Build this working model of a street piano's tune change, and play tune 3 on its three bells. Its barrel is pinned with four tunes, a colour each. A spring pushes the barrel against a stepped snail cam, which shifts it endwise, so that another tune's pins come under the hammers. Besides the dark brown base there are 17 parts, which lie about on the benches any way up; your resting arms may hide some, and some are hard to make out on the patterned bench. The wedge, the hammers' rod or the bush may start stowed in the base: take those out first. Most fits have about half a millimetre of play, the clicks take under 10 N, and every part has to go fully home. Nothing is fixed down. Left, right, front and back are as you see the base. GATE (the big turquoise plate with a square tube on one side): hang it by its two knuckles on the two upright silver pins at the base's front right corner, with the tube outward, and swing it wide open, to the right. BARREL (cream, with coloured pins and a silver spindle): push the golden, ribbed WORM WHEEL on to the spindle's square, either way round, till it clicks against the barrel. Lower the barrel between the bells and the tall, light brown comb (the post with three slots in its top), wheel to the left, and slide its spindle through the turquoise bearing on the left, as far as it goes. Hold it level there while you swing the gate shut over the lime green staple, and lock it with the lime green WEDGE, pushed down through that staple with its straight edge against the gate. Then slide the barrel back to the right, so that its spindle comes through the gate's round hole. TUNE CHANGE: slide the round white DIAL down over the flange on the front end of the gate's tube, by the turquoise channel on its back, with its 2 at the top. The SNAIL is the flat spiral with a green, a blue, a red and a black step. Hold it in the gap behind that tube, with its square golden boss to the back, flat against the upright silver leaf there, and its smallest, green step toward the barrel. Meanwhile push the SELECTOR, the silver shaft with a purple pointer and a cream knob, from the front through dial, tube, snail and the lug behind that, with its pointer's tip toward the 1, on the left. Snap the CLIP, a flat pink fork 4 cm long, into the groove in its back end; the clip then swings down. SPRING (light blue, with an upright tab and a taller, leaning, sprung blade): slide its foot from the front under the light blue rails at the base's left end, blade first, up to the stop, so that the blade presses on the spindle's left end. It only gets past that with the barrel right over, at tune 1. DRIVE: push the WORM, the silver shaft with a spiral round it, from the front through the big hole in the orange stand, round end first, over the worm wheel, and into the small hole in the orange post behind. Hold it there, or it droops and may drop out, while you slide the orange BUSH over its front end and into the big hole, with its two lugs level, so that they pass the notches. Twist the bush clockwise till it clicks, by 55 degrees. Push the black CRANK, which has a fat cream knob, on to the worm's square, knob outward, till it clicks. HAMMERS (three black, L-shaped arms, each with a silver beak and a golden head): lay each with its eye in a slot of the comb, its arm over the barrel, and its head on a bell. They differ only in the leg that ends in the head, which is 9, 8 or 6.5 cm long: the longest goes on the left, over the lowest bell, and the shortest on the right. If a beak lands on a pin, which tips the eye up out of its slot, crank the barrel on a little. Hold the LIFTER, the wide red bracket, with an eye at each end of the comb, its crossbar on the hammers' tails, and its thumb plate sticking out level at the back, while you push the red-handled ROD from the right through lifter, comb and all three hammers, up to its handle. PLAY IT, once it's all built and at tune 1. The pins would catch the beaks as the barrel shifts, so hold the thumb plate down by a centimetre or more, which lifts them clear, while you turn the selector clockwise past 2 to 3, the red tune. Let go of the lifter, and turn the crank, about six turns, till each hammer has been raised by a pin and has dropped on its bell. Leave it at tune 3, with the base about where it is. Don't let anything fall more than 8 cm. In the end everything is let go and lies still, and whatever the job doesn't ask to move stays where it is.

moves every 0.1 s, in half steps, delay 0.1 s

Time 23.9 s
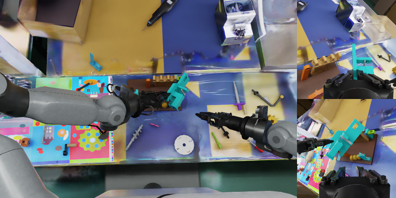C575 R548742300429562534570562534029e647636219 L523739320568561541572455448010e405633285

R557510519521476485500 L540496544519528513491
R557512517519476485500 L543498520517530513491
R559510519521476485500 L542500510517530513491
R557510521521476485500 L540500498517530513491
